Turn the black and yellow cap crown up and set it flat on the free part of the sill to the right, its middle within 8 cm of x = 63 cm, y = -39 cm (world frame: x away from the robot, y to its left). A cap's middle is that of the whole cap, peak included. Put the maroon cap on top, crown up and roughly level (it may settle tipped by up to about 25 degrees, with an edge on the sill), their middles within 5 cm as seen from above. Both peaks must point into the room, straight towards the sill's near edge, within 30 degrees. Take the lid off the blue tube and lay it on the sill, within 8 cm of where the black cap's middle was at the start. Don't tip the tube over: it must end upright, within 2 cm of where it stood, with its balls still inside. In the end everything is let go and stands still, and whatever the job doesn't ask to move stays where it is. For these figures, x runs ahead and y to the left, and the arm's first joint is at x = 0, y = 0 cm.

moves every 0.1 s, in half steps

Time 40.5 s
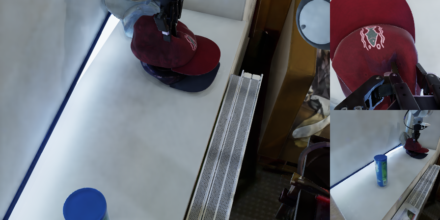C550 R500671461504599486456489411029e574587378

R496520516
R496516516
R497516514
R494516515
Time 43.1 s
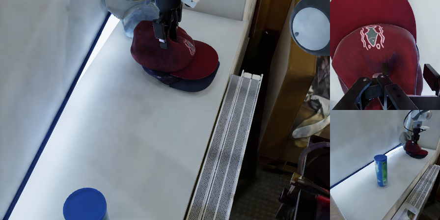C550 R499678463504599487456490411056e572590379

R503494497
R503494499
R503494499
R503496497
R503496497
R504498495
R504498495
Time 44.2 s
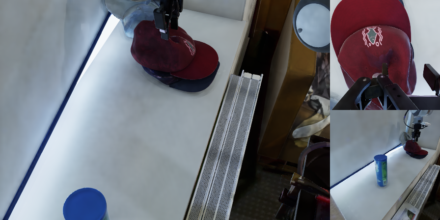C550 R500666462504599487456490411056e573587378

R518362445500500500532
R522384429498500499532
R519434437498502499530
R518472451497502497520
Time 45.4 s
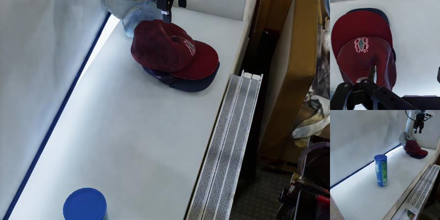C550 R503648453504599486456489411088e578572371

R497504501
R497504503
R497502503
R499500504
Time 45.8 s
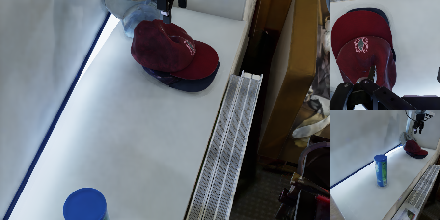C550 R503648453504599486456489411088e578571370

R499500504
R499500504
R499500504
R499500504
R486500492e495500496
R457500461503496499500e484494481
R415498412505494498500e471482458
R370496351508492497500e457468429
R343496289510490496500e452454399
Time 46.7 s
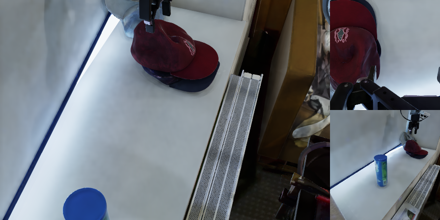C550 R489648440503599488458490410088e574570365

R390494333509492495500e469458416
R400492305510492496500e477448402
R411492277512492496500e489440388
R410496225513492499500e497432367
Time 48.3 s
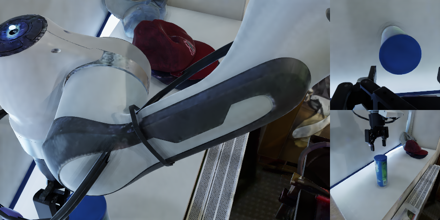C550 R457648324501600500471500404088e574551319

R509500506
R508500501
R504500500
hold
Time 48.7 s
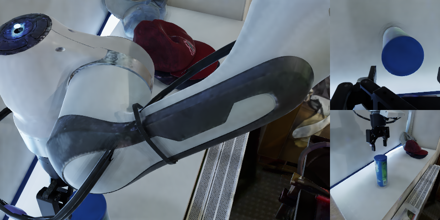C550 R458648324501600500470500404088e575551319

hold
hold
hold
hold
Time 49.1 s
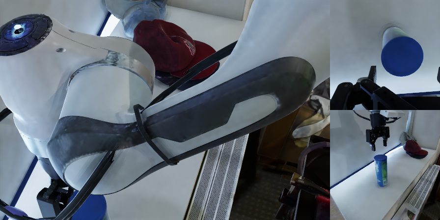C550 R458648324501600500471500404088e575550319

R500520500
R501540498
R503552499
R501556498
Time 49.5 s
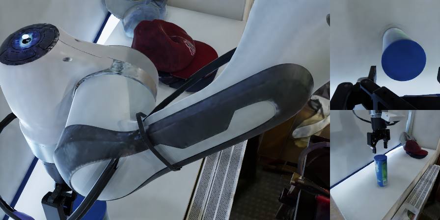C550 R459652324501600500471500404088e575551319

R496552499
R494538498
R493532497
R492526499
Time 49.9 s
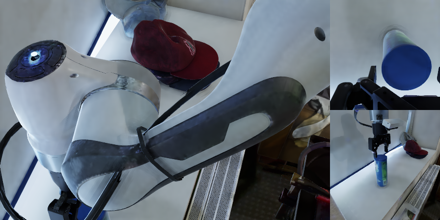C550 R460657324501600500471500404088e574551319

R492526499
R492528499
R492530499
R492530499
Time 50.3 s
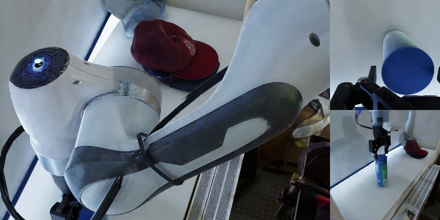C550 R460660324501600500471500404088e573552319

R490524498
R490518498
R490514498
R490510498
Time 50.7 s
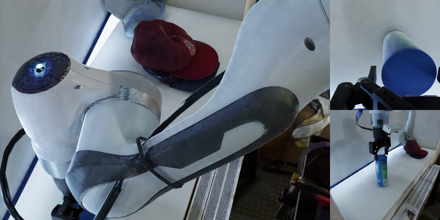C550 R460661324501600500471500404088e573552319

R490510498
R490508498
R492506499
R492502499
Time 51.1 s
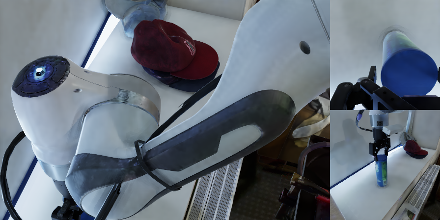C550 R460663324501600500471500404088e572552319

R492498499
R494498500
hold
hold
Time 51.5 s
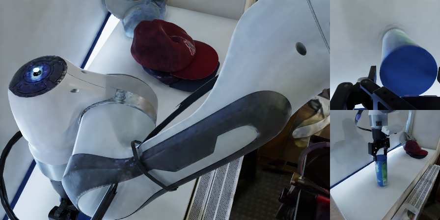C550 R459662324500600500471500404088e571553319

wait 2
R504498500
R504498500
R504498500
R504498500
R504498500
R504498500
R504498500500500500460
R503498499500500500460
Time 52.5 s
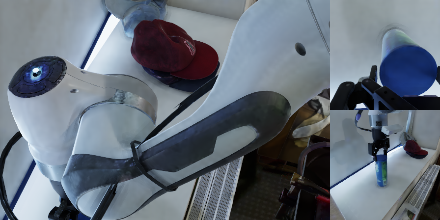C550 R459662324500600500471500404080e571553319

R503498499500500500460
R504498500500500500460
R504498501500500500460
R504498501500500500460
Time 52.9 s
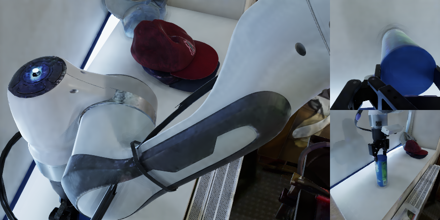C550 R459662324500600500471500404074e571553319

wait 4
R504506501
R504512501
R504512501
R502510501497500501490
R503510499490500503490
R503510499485500505490
R503510499483500506490
R501510498482500508490
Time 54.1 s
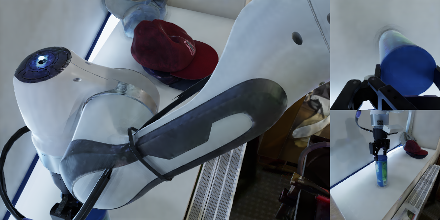C550 R459662324500600493471493404074e572553320

R500512496481500510490
R499512493481500510490
R499512493481500510490
R499512493481502510490
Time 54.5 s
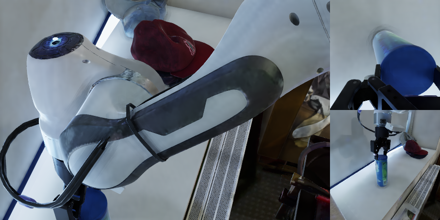C550 R459661323497598483472482406074e573552322

R498512495481502510490
R501512498483502510490
R500500500488502508490
R500488500495502507490
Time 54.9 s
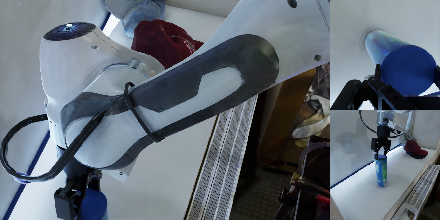C550 R459660323494596474472473408074e574552324

R498472499
R499456497
R501464498
R502476501
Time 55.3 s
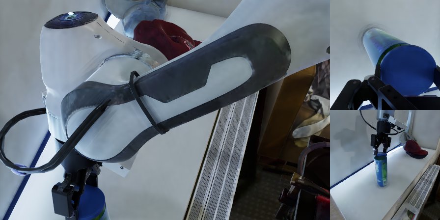C550 R458655322492596474474472408074e576550324

R503492503
R503502503
R503506503
R500506504
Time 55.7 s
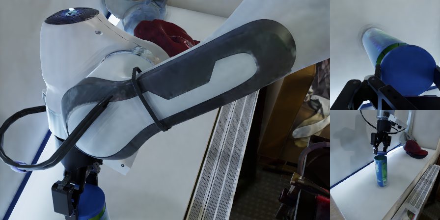C550 R459654322492596473474472408074e576550324

R500504504
R499504504
R499502504
hold
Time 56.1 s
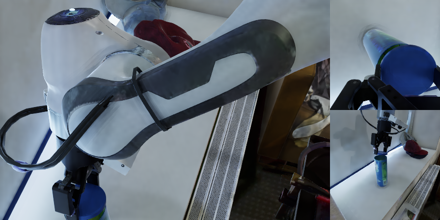C550 R459654323492596473472472408074e576550324

hold
hold
hold
R503500531505500498490
R510500562512498498490
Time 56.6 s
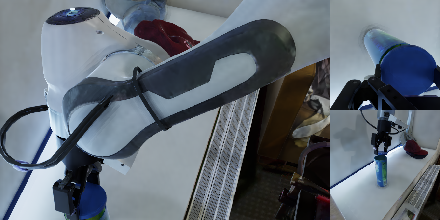C550 R459655324493596475472474408074e576550324

R515498586515498495490
R513496570512500496490
R515494571510498496490
R517492576513498494490
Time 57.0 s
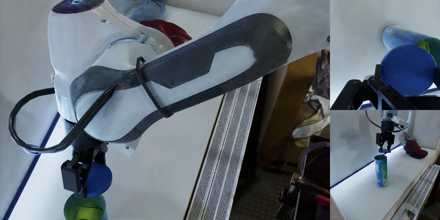C550 R461655336493598481471480407074e577550326

R519490587516496493490
R514488566511496494490
R516486569511496494490
R515486575513496494490
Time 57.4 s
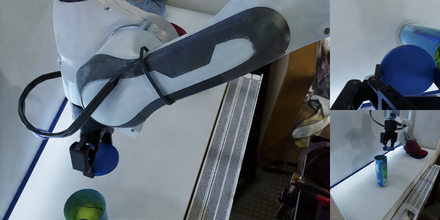C550 R463655346495599487470486406074e577550327

R519488587516496493490
R514488566511496494490
R514502568509496493490
R514514572512494492490
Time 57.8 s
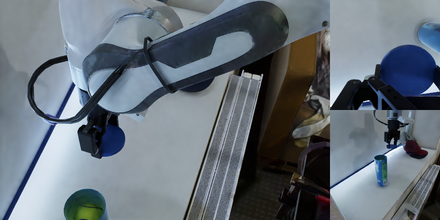C550 R466655358497600495469494405074e577550328

R513524581512494492490
R508552566509494493490
R500576548506494496490
R492594531505494498490
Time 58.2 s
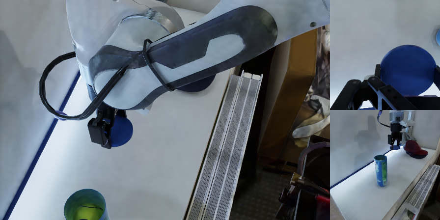C550 R469661366500600498469499405074e575552330

R487576521504494500490
R489578517504494500490
R490580515504494501490
R491590516504494501490
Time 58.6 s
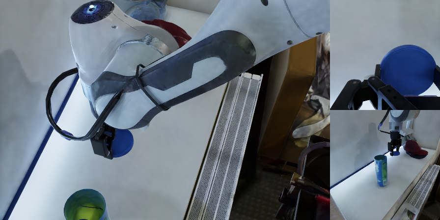C550 R468673368501600499469500405074e570555331

R492570514501494503490
R492576514501494503490
R490580515501494503490
R490590513501494503490
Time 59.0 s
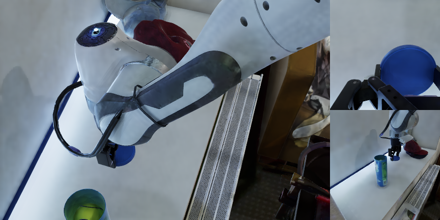C550 R469684369502600500469501405074e565559333

R489572511499494502490
R490578509
R486578507499496504490
R484578507499496504490
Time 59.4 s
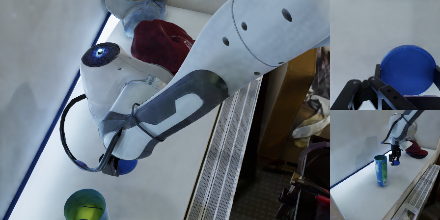C550 R469694370502600501470501405074e561563334

R485564505499496504490
R483558504499496504490
R481548503499496504490
R481544503498496506490
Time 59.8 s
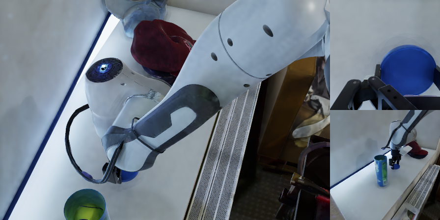C550 R470703370503600501470502405074e558567335

R479540504498496506490
R481536505497496503490
R481532505497496503490
R479526504499496504490
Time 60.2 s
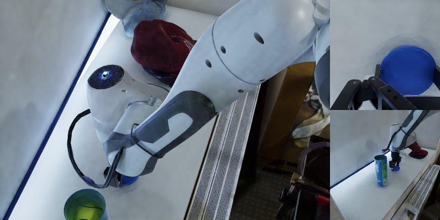C550 R470708370502600501470502405074e556570336

R479526504499496504490
R479526504499496504490
R481526505499496504490
R481520505499496504490
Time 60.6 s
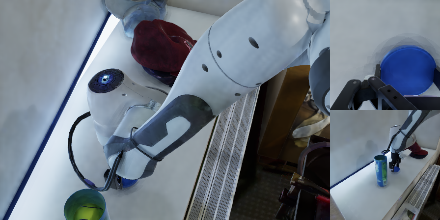C550 R470710370503600501470502405074e555571336

R481516505499496504490
R481510505498496506490
R481508505498496506490
R481508503499496504490
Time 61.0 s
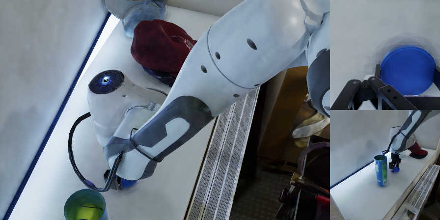C550 R469711370502600501470501405074e554572336

R483508504
R484508502
R488508502
R493504501
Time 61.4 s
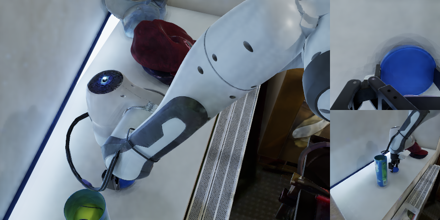C550 R468712370501600500471501404074e554573336

hold
hold
hold
hold
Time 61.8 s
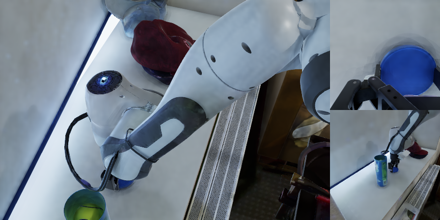C550 R467712371501600500471501404074e553573336

hold
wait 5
R503498499500500500514
R503498499500500500514
R503498499500500500514
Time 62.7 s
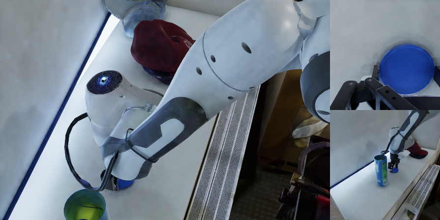C550 R467712371501600500471501404084e553573336

R503498499500500500508
hold
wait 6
R504472500
R504446500
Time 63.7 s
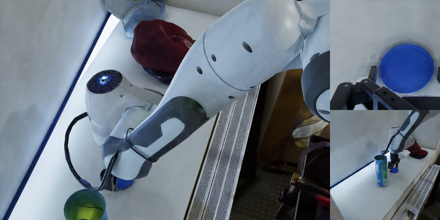C550 R467712371500600500471500404088e553573336

R510408497
R522380494
R532362489
R541354489
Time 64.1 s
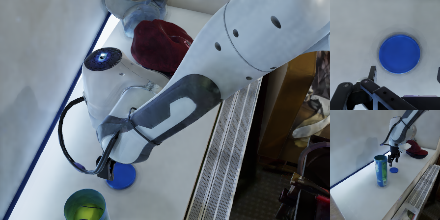C550 R466695370498600500471499404088e560564335

R538396491
R534440496502500494500
R526482500503500493500
R519504501503500493500
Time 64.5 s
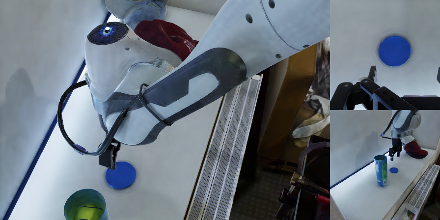C550 R469683369497600498471498404088e568557333

R514510503503500493500
R509508506503500493500
R504504506504500495500
R499502504
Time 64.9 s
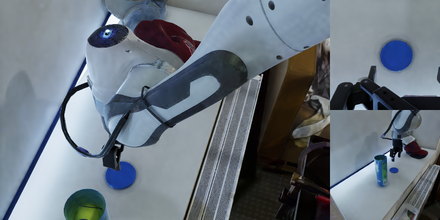C550 R471684369500600499472499404088e568557332

R497502503
R495502502
R495502502
R494502504
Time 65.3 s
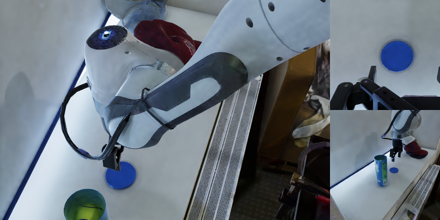C550 R472684369500600500471500404088e567557332

R495502502
R495500502
R496500500
hold
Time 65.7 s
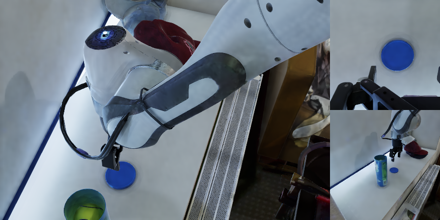C550 R471684369500600500471500404088e567558332

hold
hold
hold
hold
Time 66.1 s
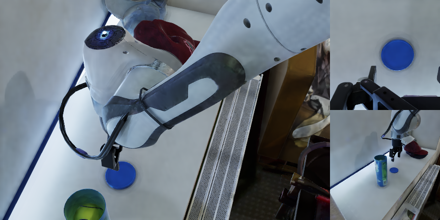C550 R471684369500600500471500404088e567558332

hold
hold
hold
hold
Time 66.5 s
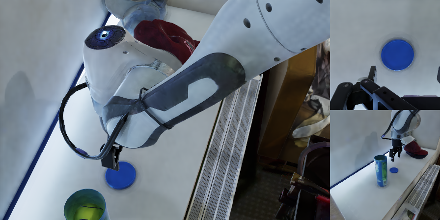C550 R471684369500600500471500404088e567558332

hold
hold
hold
hold
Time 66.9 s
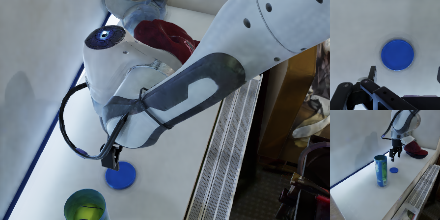C550 R471684369500600500471500404088e567558332

done
